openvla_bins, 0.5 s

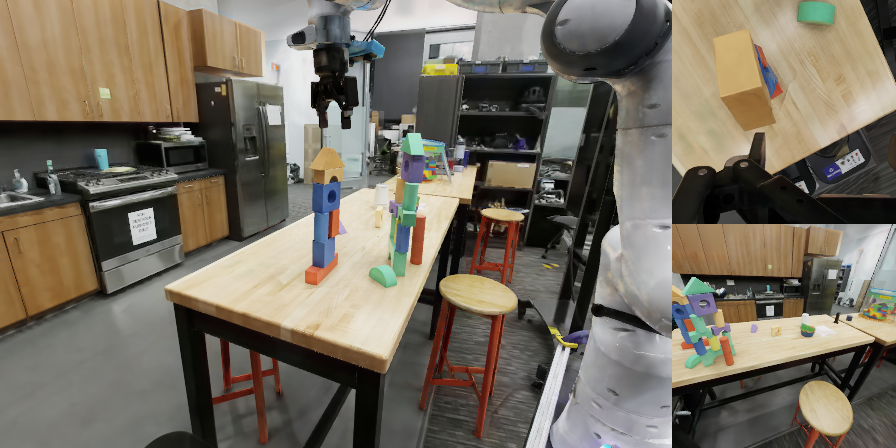R -3 -216 741, 6 94 35, 57 26 -78, 87. Camera 422, 2 -95 -30

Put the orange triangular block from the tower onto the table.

112 127 149 134 103 116 254
